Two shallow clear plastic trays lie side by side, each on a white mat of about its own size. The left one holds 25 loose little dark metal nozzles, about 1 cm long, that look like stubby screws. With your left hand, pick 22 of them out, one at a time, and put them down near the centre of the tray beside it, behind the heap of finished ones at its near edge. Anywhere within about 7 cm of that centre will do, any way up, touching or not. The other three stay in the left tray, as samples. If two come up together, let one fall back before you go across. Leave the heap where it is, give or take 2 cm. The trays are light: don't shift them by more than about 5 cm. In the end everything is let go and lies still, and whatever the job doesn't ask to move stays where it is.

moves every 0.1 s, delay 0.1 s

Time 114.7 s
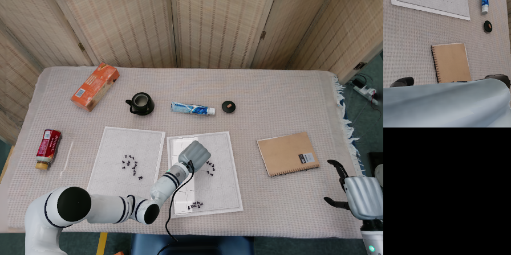C565 R603670281457576548503448585103e618600201 L507706304518598490566496575007e443608257

L511514497
L507509497500501501500
L504509497
L502510498
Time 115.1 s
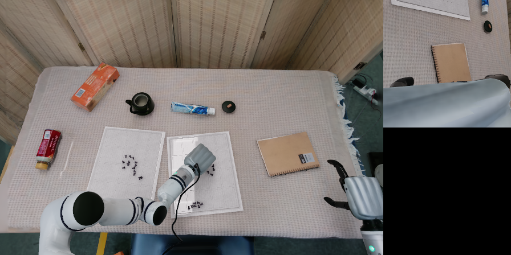C565 R603670281457576548503448585103e618600201 L510711303517598490567496575007e447613255

L501511497500501501500
L501510498
L501510498500501501500
L501510498
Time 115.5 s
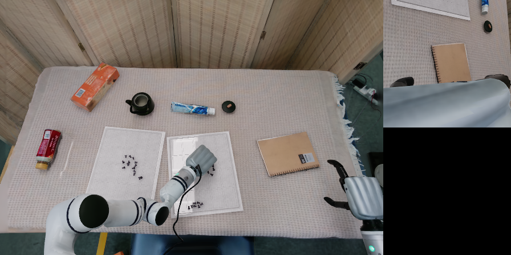C565 R603670281457576548503448585103e618600201 L511714303515598491567496574007e448616254

L500509497
L500506498
L499503498
L499502498
